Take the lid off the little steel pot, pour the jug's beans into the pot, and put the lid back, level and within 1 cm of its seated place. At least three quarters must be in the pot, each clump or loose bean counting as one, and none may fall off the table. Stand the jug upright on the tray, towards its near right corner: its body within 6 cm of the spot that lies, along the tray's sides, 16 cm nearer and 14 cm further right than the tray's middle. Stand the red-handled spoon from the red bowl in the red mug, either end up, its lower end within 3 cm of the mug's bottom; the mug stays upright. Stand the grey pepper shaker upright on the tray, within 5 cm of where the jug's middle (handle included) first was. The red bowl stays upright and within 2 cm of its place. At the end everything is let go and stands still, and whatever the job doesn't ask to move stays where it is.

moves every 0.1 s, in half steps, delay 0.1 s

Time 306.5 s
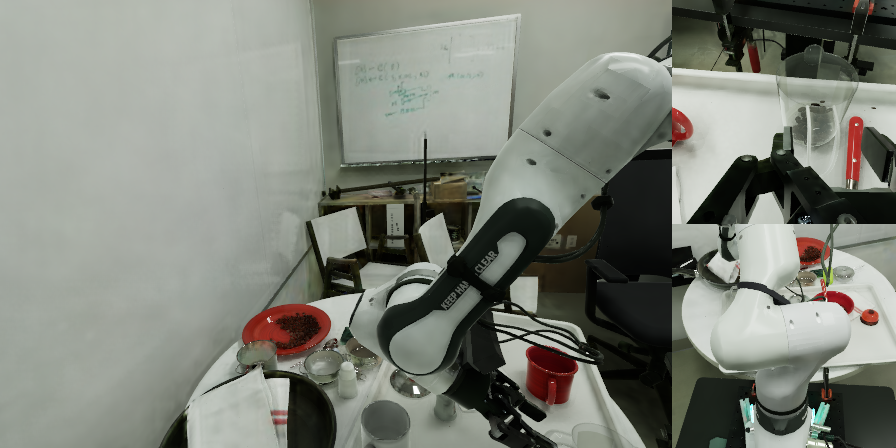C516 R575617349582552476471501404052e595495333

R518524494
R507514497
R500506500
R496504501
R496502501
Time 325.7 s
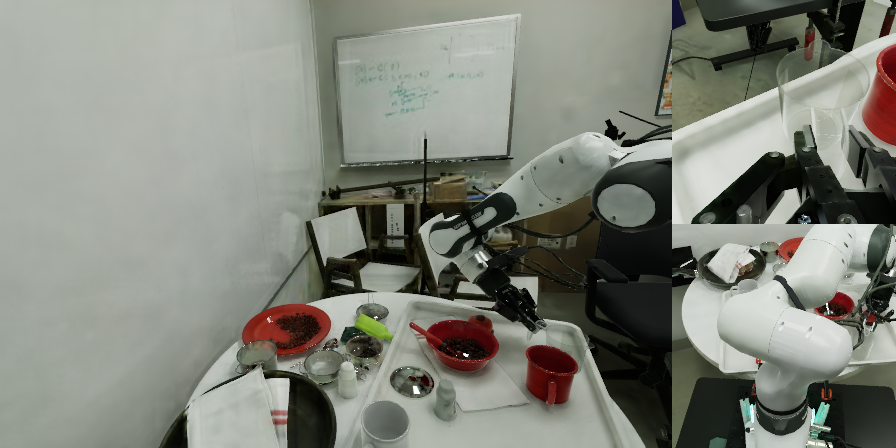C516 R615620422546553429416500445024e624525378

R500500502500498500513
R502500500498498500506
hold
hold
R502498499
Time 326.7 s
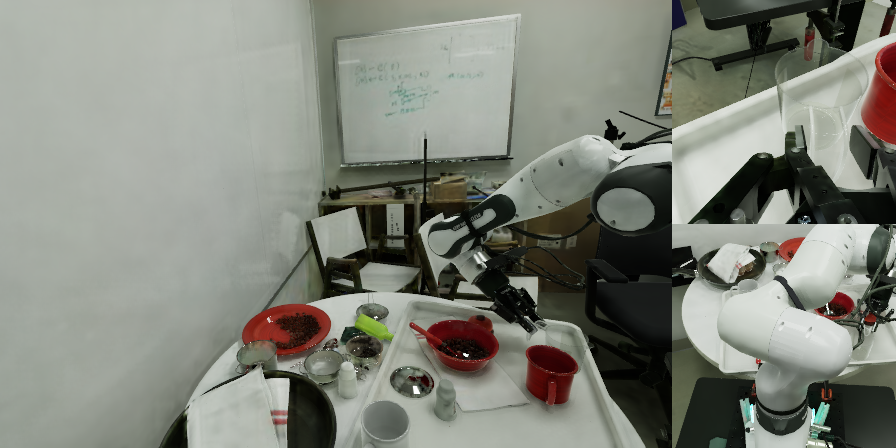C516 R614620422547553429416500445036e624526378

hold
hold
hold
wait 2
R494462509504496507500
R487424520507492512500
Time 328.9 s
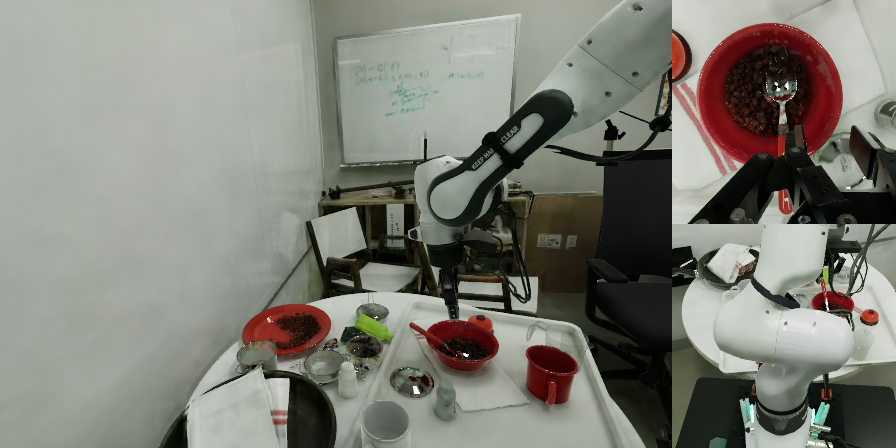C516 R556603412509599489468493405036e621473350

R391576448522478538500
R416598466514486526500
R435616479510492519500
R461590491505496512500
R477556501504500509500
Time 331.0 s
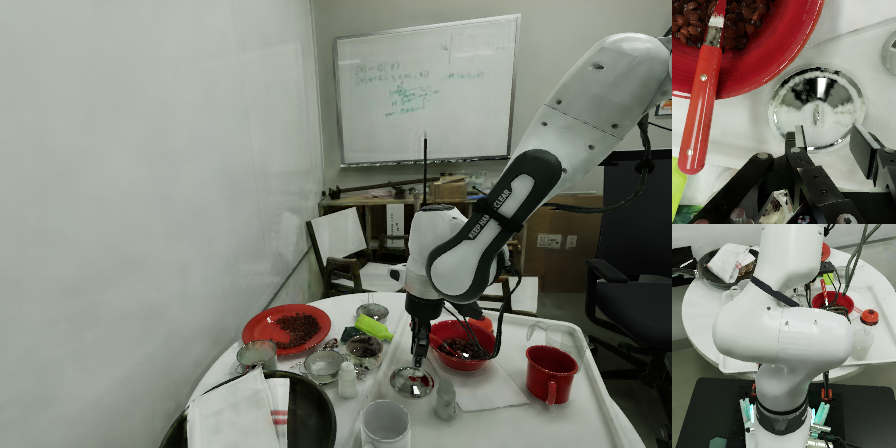C516 R535623404489599502482501402036e612483350

hold
hold
hold
hold
R496522501498498500490
R493544503498498500490
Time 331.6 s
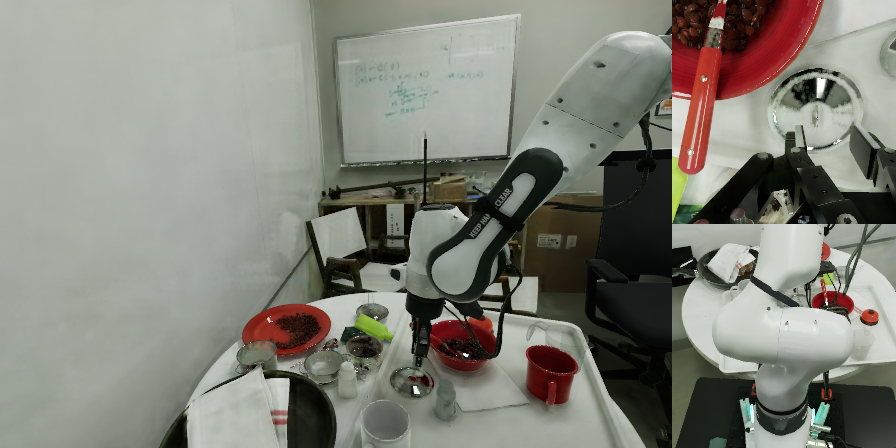C516 R536623404489599502482501402035e612483350

R489562504498496500491
R486578507
R479574509
R476564513
R474546512
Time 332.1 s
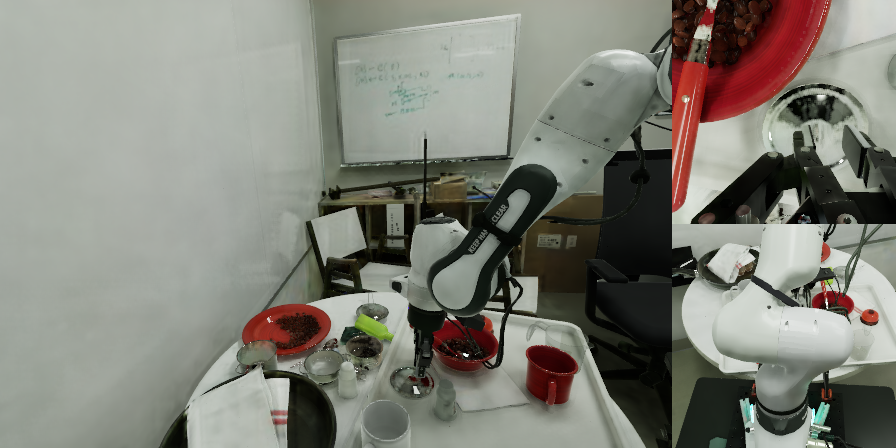C516 R537631403491600502484500401025e610486351

R476530513
R477520511
R479516509
R482516508
R482516506
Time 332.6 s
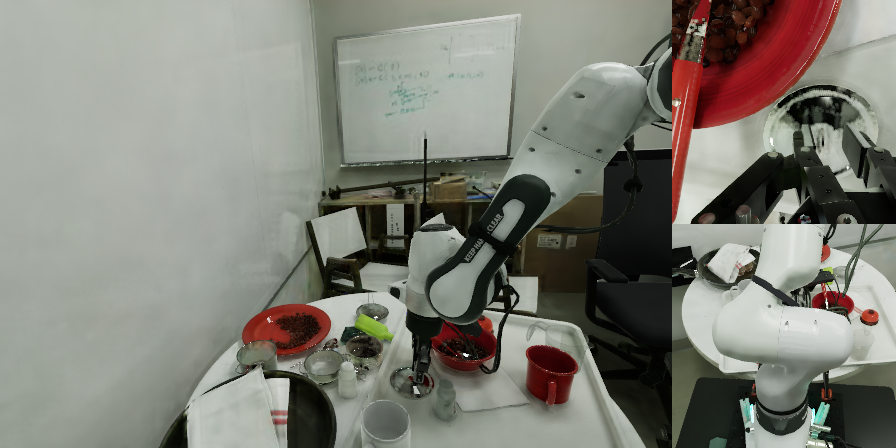C516 R536633404490600502484500401025e609490353

R485516505
R489512504
R493508503
R497502503
hold
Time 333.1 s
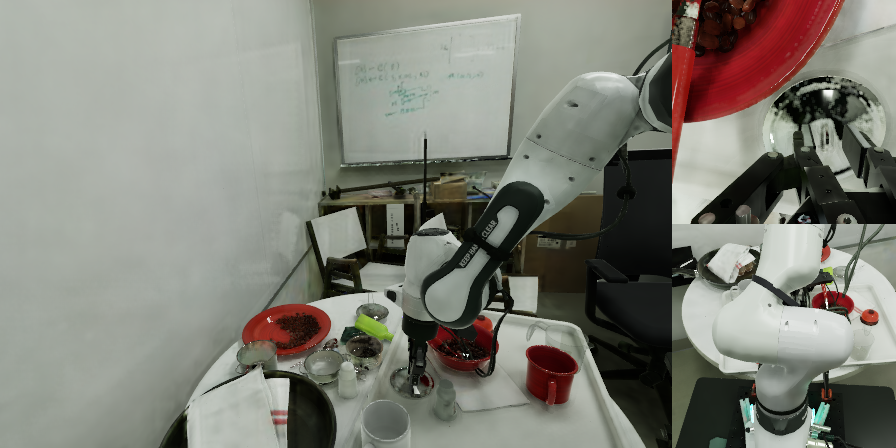C516 R534636404490599502485500401025e608492353

R502496500
R502496499
R503496497
R503496497
R503496497
R504496499
R504496499
R504496499
R504496499
R504496499
R504496499
R504496499
R504496499
R504498499
R504498499
R504500499500498500476
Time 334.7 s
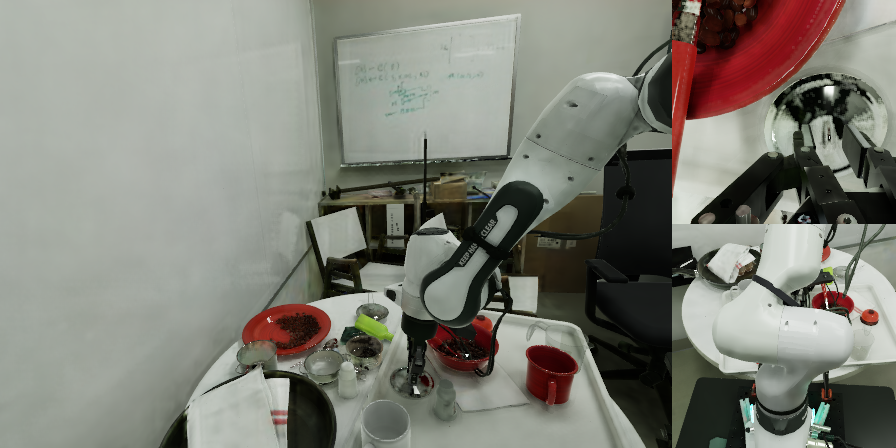C516 R533635404489599501484500401025e608492354

R502500499500500500476
R502500500500500500478
R500500500500500500487
hold
hold
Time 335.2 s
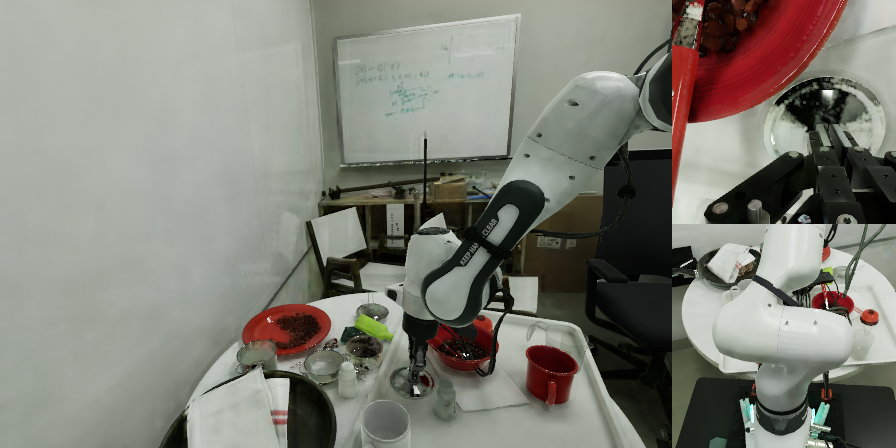C516 R534635404489599501485500401003e608491354

hold
R498460500
R498420500
R484388515
R471372526
R444398555
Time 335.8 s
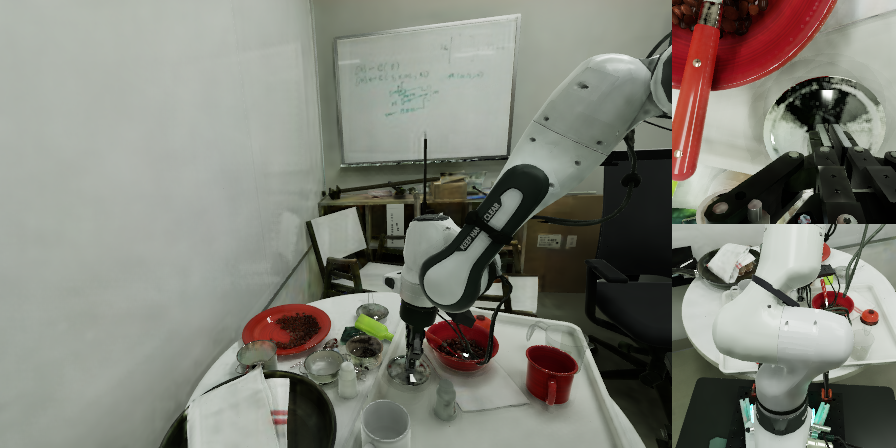C516 R532626406488599502485500401002e610488353

R418434579
R396476601
R383506614
R392554602
R406590585
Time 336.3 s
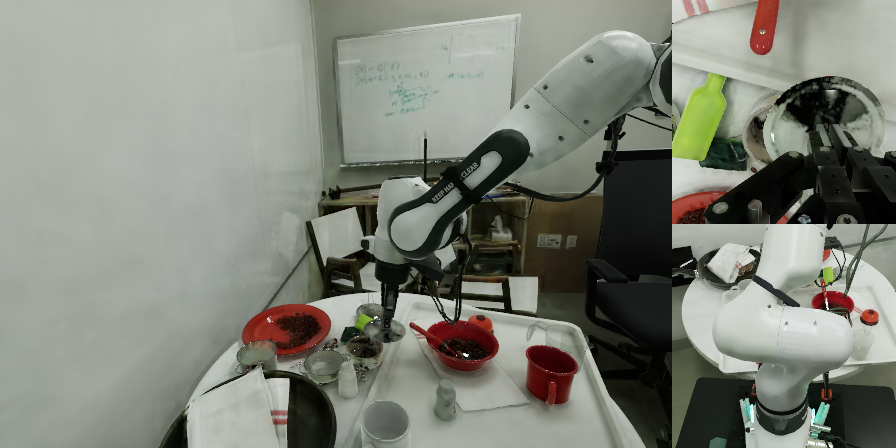C516 R519610419488599501486499401002e610490354

R433588556
R455568535
R468540521
R476516513
R482506508
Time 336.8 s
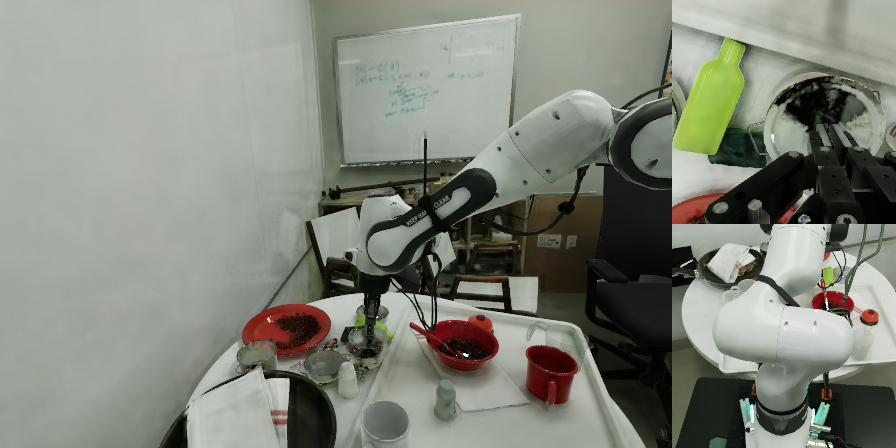C516 R511620427488599501486499401002e605508359

R485506505
R485508505
R484504507
R488500505
R493496504
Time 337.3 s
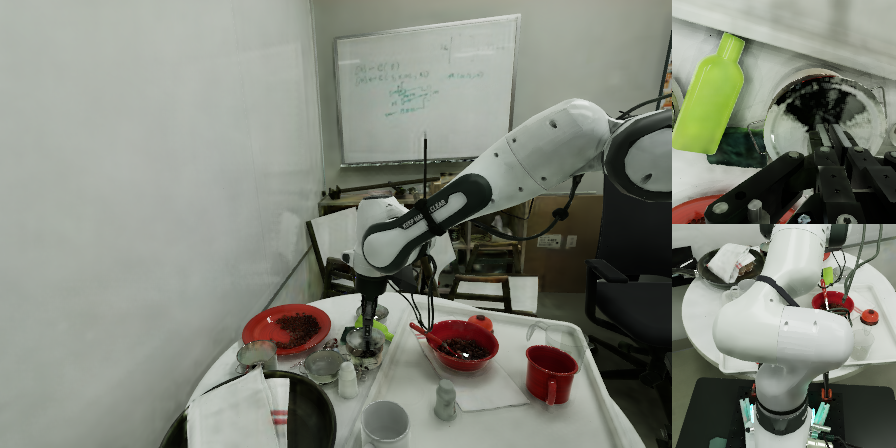C516 R510621427489599500485499401002e604511359

R497494503
R501494502
R504496501
R504500499
R505500497
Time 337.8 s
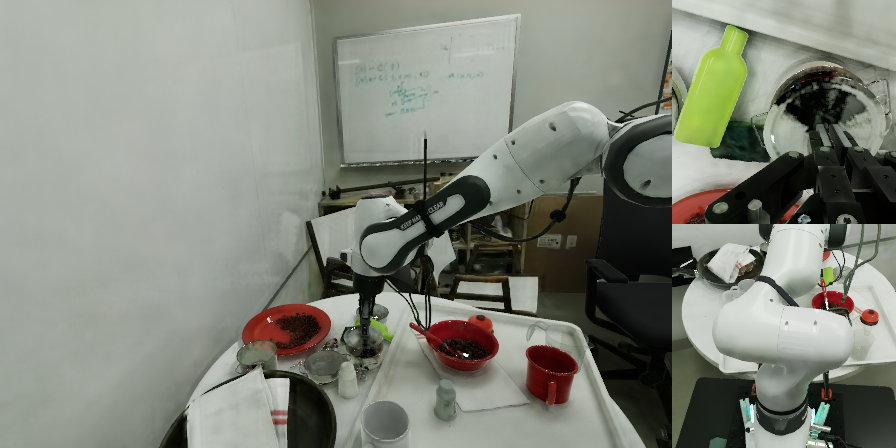C516 R509621428489599502485500401002e603513359

R503500497
R503500497
R503500497
R503500497
R503500497
R503500497
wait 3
R500496498
R500496500
R500508498
R500520498
R500526498
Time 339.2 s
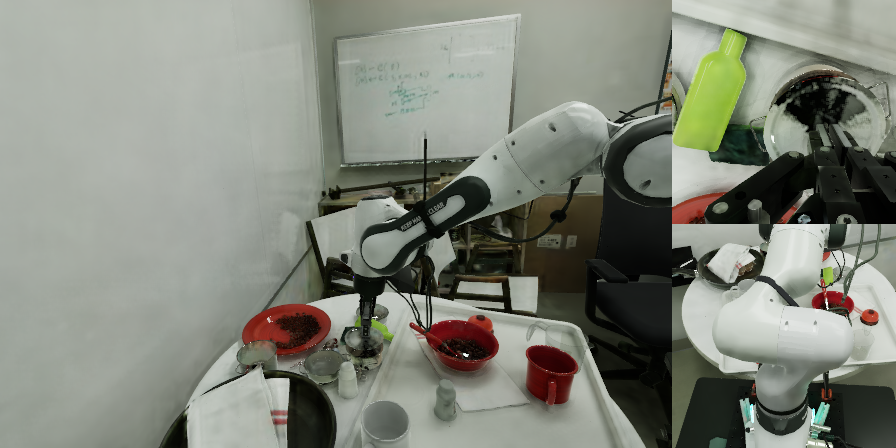C516 R509622428490599501485500401002e603513359

R498532501
R493530504
R490530506
R488526507
R488520509
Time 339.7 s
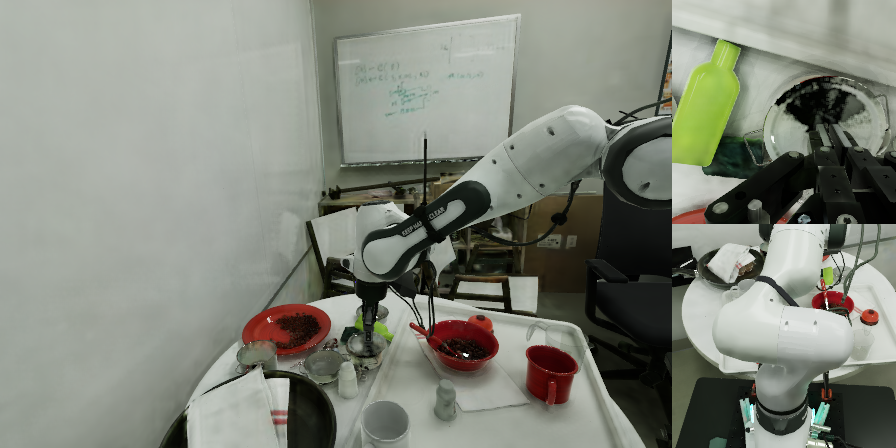C516 R511625427491600500485499401002e603513359

R488516509
R486512509
R486512509
R488512509
R488510507
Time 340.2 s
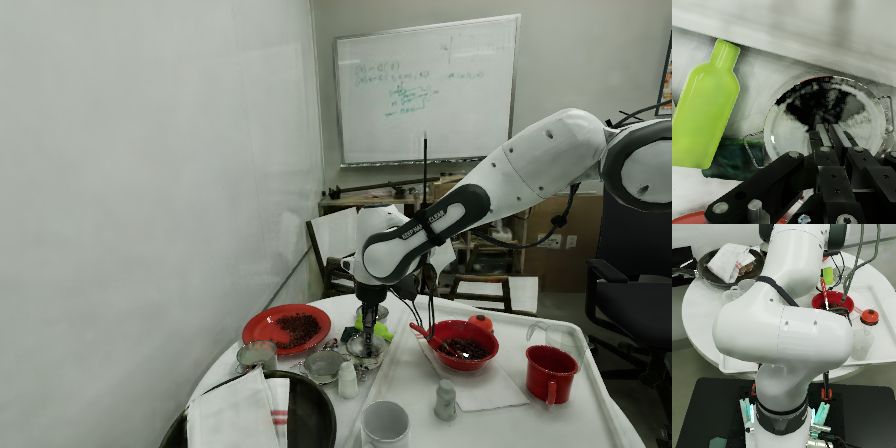C516 R511626427490600501484499401002e603514359

R491506504
R493502503
R496498501
R498496500
R500496498
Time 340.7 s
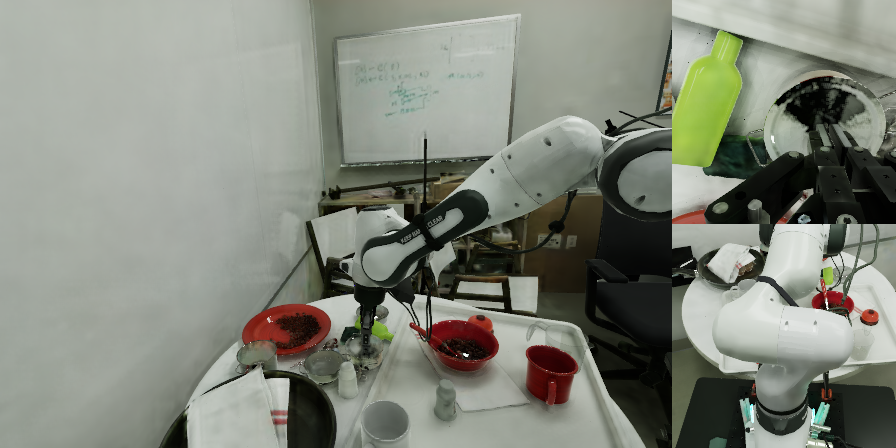C516 R509627428489599502484500401002e603517359

R503498497
R505500497
R505500497
R505500497
R505500497
R505500497
R505500497
R505500497
R505500497
R505498497
R502498499
R502496499
R502496499
R502496499500500500534
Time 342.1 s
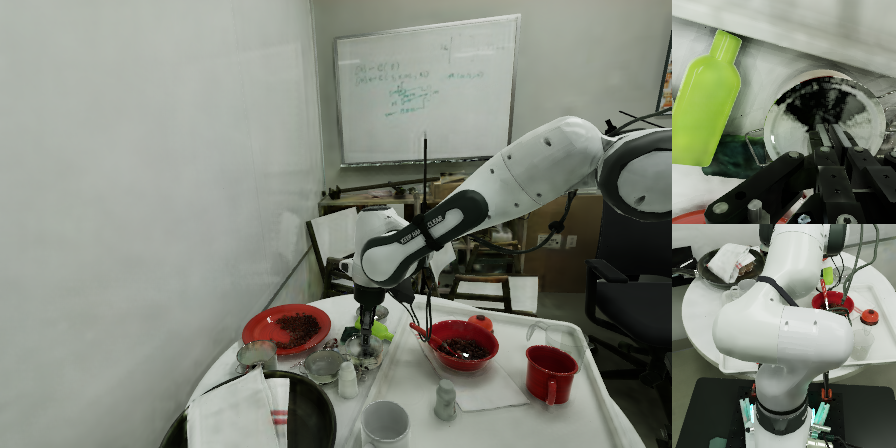C516 R509628428489599502484500401002e603517359

R502496499500500500534
R502496499500500500531
R502496499500500500523
R502496500500500500514
R500496500500500500506
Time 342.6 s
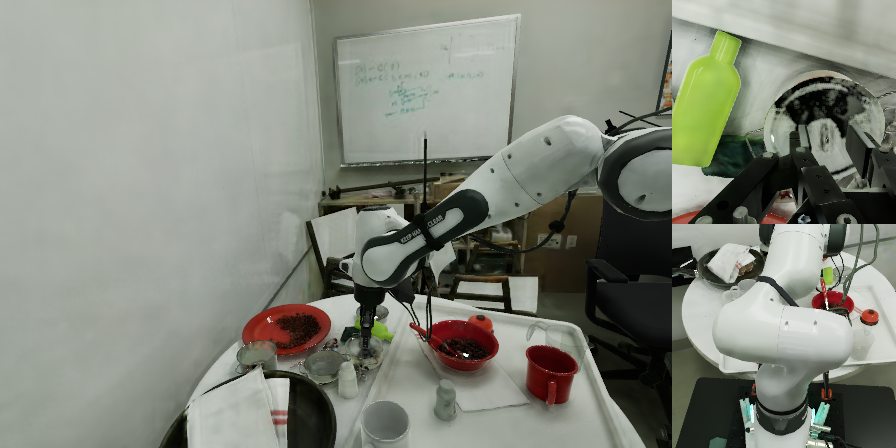C516 R509627428489599501484500401033e603517359

hold
hold
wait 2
R502450500499500496506
R504398501499502494506
R539370501496508481505
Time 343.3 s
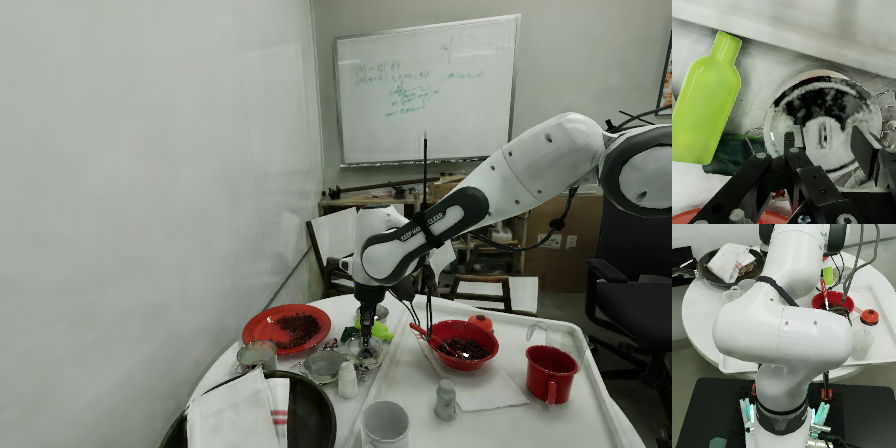C516 R509625427490599501485499401040e603514359

R574362499493514468500
R621404500492522455500
R650452500492526447500
R652504499493528443500
R640536498493528443500
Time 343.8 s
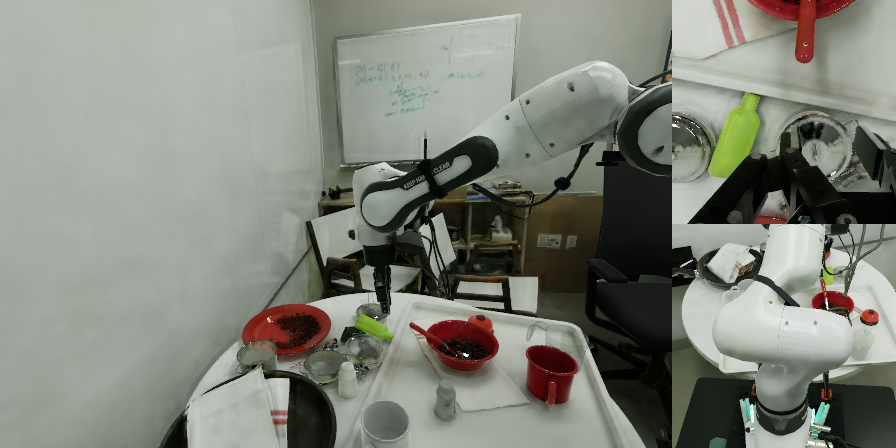C516 R526605427511599493477496403042e606503358

R588538500499520461500
R537530507504512476500
R502520511507508489500
R489510512508506494500
R485506513510504494500
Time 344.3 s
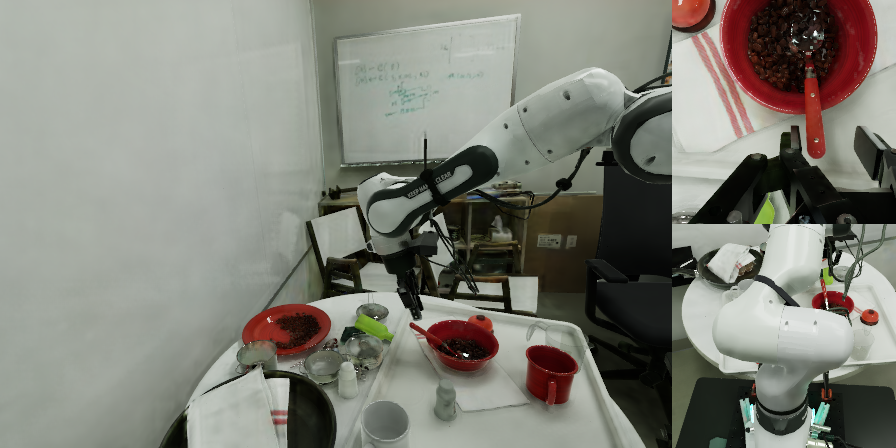C516 R542609425529595486468495405042e606505359

R485506513509504496500
R485506513509502496500
R485502513506502499500
R487496513
R491492510
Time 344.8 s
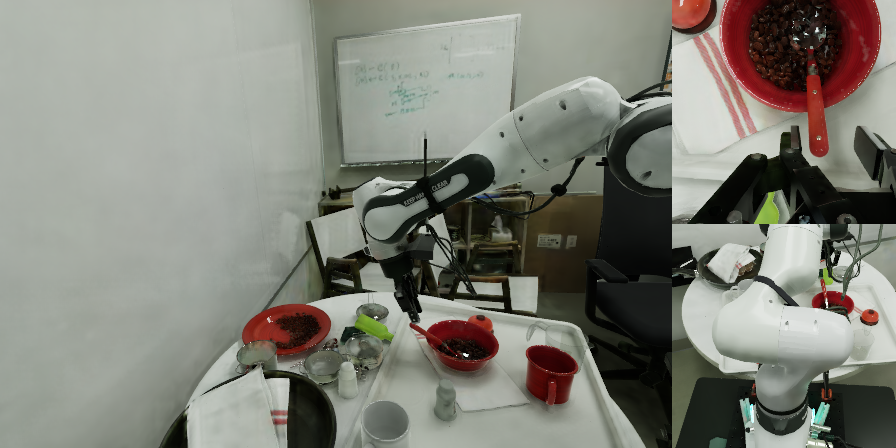C516 R541610426532594488466499406042e604508358

R496492507
R500494502
hold
hold
R503500497
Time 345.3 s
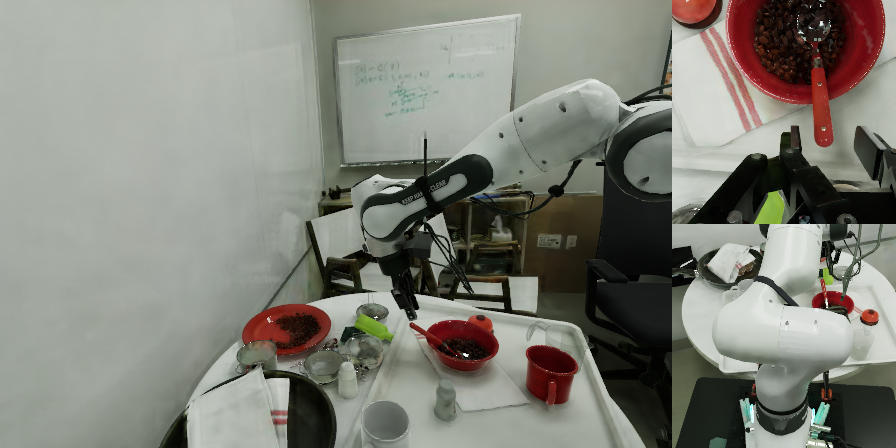C516 R540609428531594489466501406042e604509359

R503500497
R503500497
R503500497
R503500497
R501500496
R501500496
R499500496
R499498496
R499498496
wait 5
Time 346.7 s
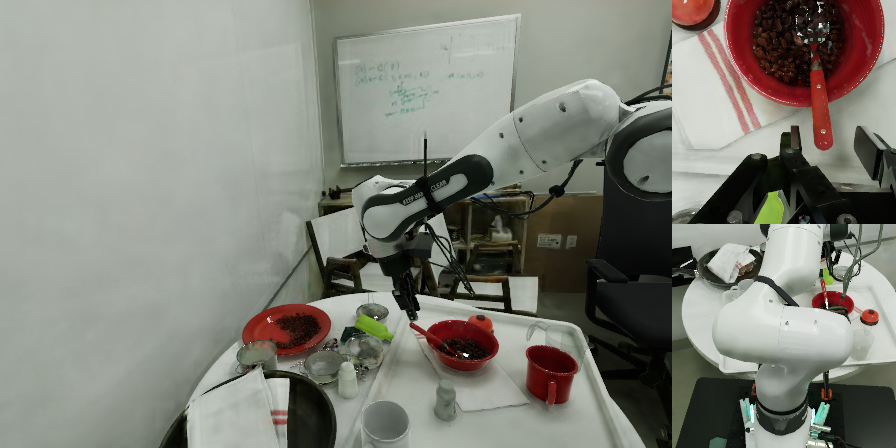C516 R541610427531594488466500406042e604509359

hold
hold
hold
hold
R498502501
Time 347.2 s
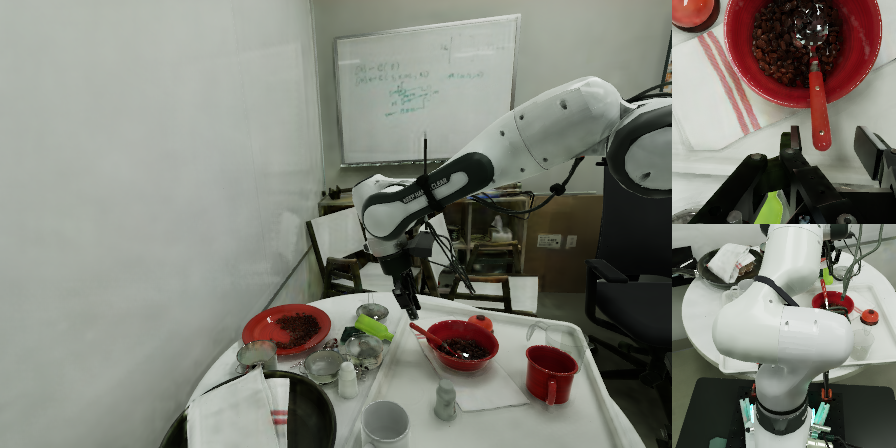C516 R541609427531594488466500406042e605508359

hold
hold
hold
R504522499
R510542494500498500500
R514556491
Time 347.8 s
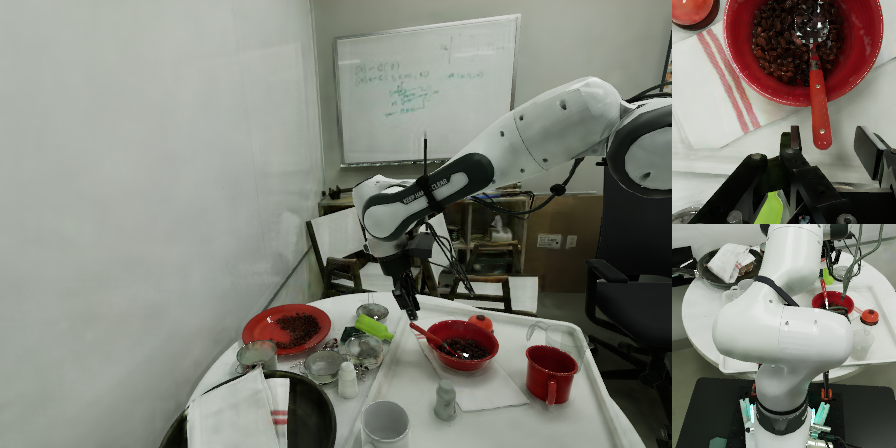C516 R541610427530595489466500406042e605508359

R517560490
R514550493
R511540496
R504526499
R501516502
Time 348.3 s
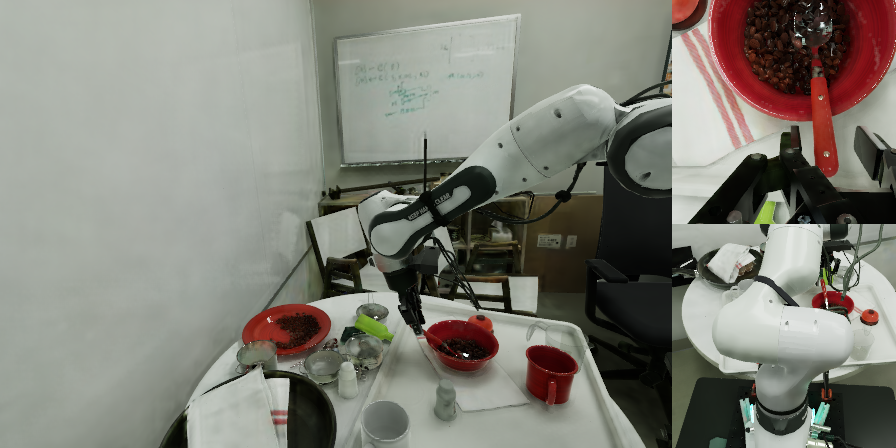C516 R544619425531594488466499406042e605508359

R499510504
R497508503
R497508503
R497508503
R497506503
R497504503
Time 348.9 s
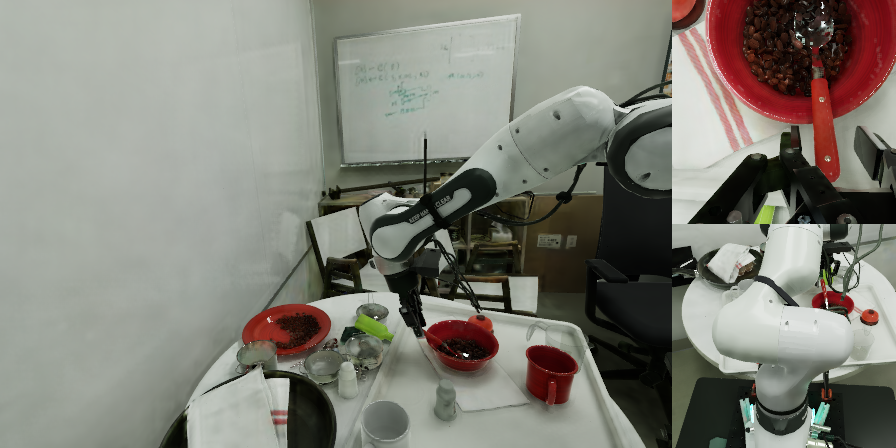C516 R544620425531594488466499406042e605508359

R497502505
R497500505
R497500505
hold
hold
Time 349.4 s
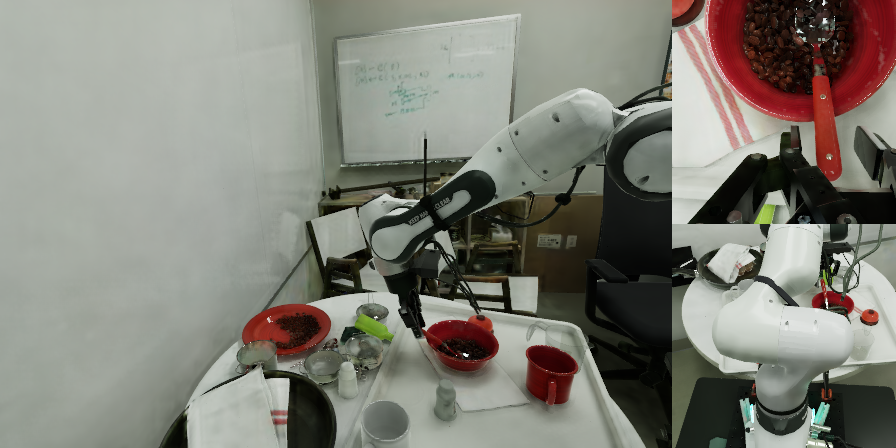C516 R543621425530595489466499406042e604509359

hold
R504498501
R504498499
R504496499
R504496499
R504496499
R504496499
R504498499
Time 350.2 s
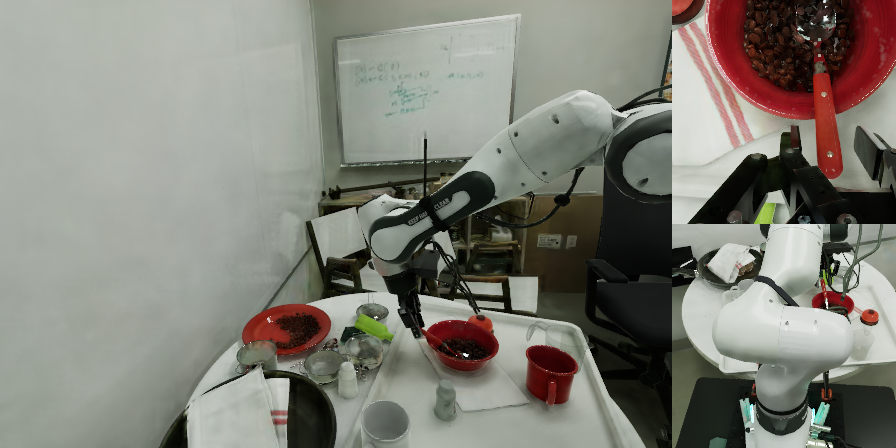C516 R543621425530595489466499406042e604510359

hold
hold
hold
R500498500500498500460
R500498500500498500460
R500498500500498500461
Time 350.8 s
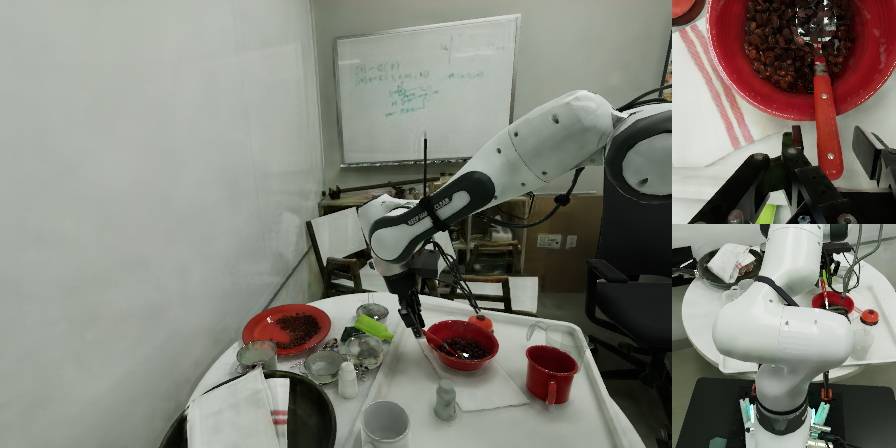C516 R544621425531595489466499406035e604510359

R500498500500498498470
R500498500500500498478
R500498500500500500484
R500498500502500500484
R500500500502500500484
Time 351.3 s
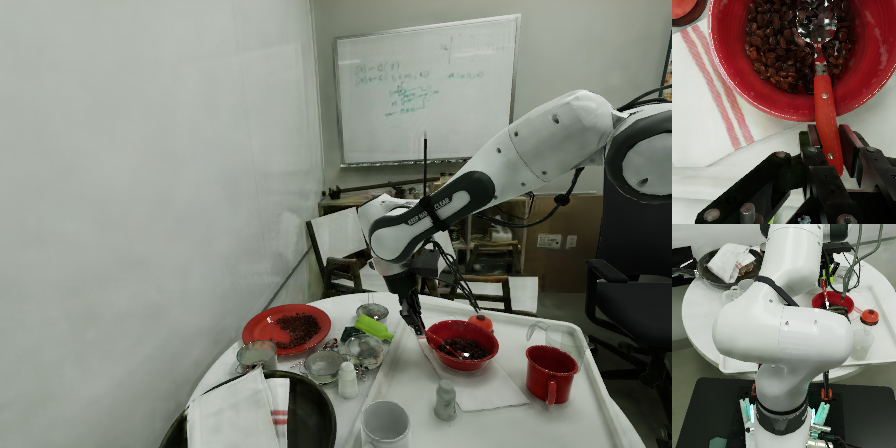C516 R544620426531594489467499406017e604509359

R496458501501498504490
R492416500502494509490
R502378492502490517490
R517354479501484523490
R547364456499480531490
R553404449498484526490
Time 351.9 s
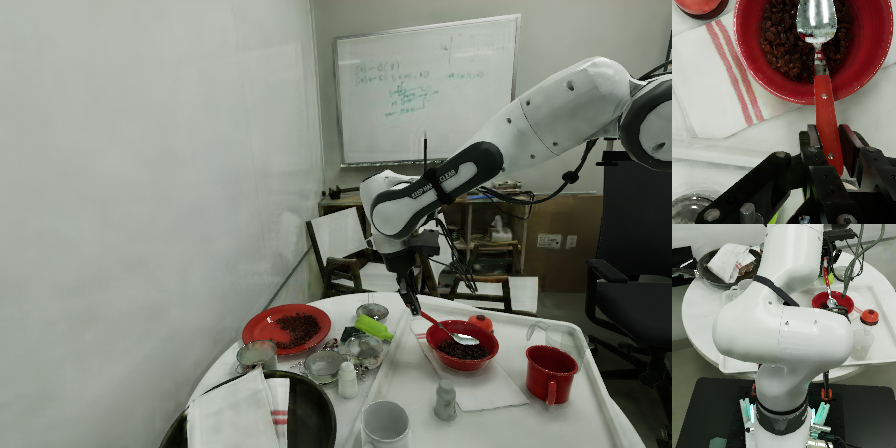C516 R542605428525597493473500404017e608498356

R579422426496480534490
R595436409496474542490
R611438395496470551490
R626430386495468554490
R638428376498468553490
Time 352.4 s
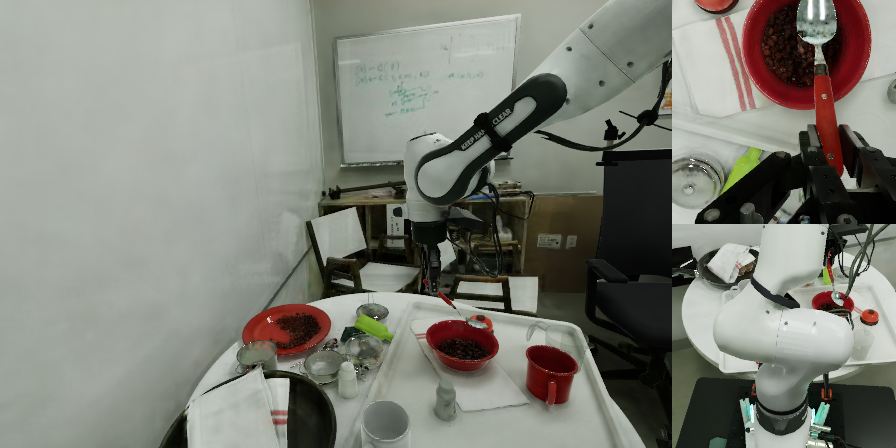C516 R551590422503600495490496401017e624471348

R640428375500468553490
R635426382504468554490
R633430388506470553490
R632436393508470551490
R628464401510476544490
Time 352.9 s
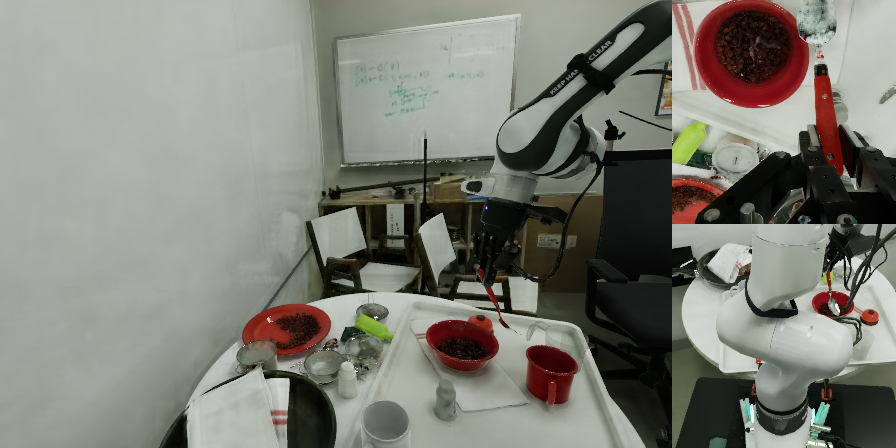C516 R573578404471595488514492401017e648452332

R625490406510482535490
R590502433509490523490
R555504458507496512490
R525498481507500506490
R510496494505502503490
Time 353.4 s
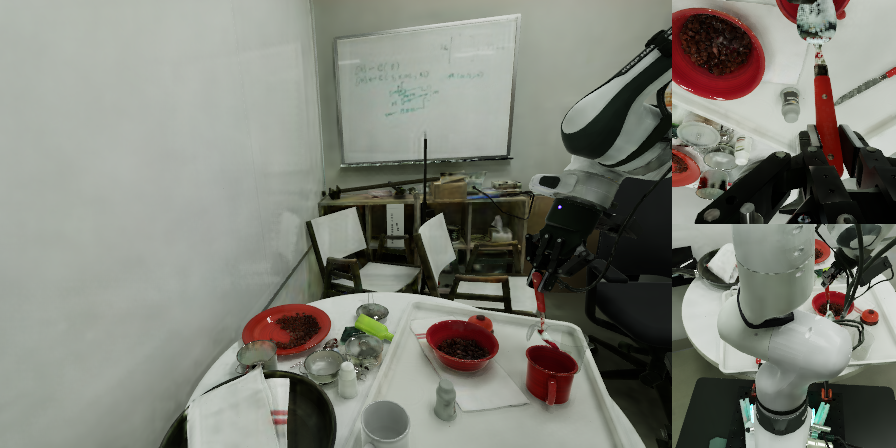C516 R590576391457589486527497404017e661447317

R504496501505504503490
R504498501503504503490
R504500499
R504498499
hold
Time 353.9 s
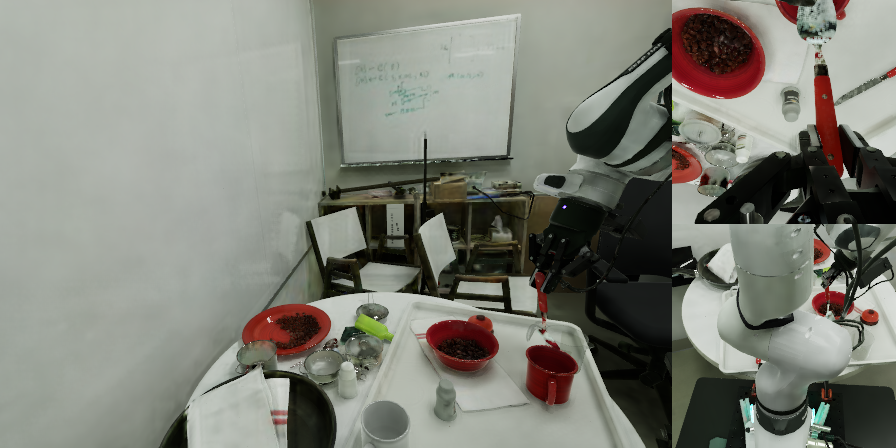C516 R590576390455589487526499403017e662447316

hold
hold
hold
hold
hold
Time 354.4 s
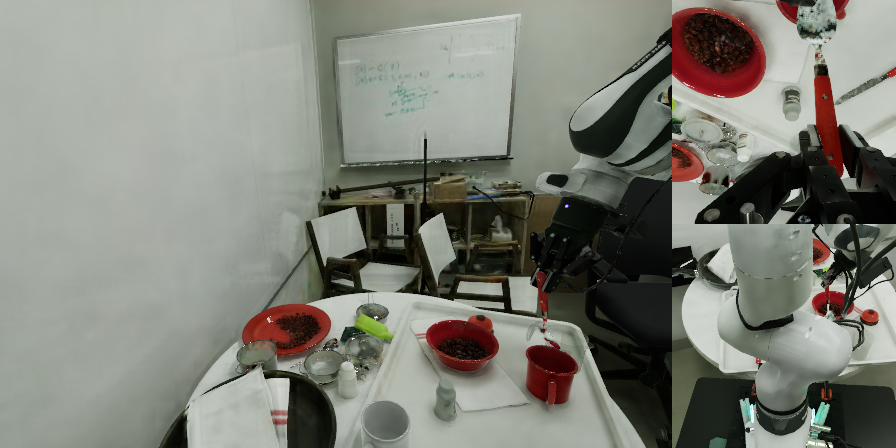C516 R591575390455589488525500403017e662447315

R501526502
R504550501
R503574503
R503590503
R501594504
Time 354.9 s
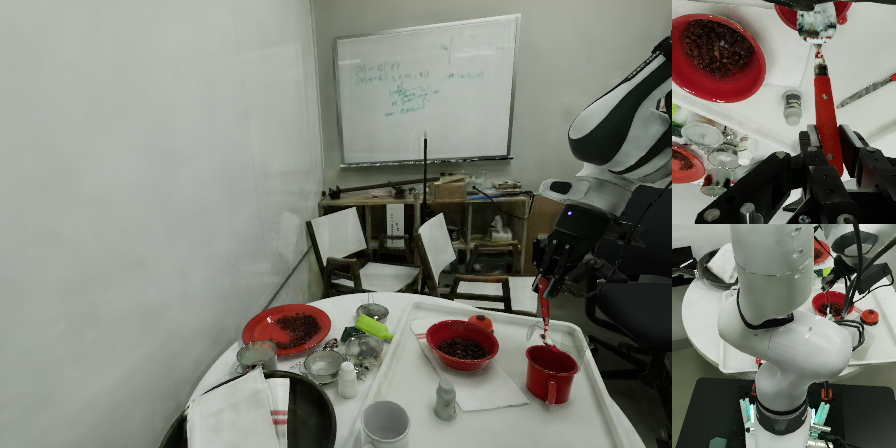C516 R592580390454588489524501403017e661447317

R499594506
R496586507
R491580510
R489568512
R485558513
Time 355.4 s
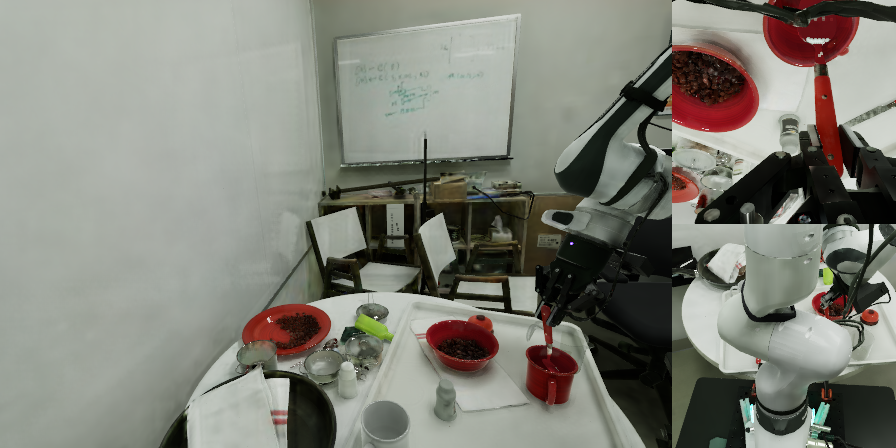C516 R594594389454588489524500403017e654449327

R485542513
R483528512
R483516510
R485512511
R486510509
